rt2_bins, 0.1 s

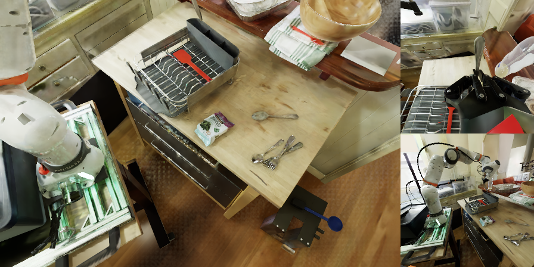R 625 403 304, -16 72 -68, 98 22 0, 11. Camera 242 -420 777, 22 40 -89, 88 -47 0

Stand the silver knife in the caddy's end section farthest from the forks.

0 128 126 118 128 128 128 254
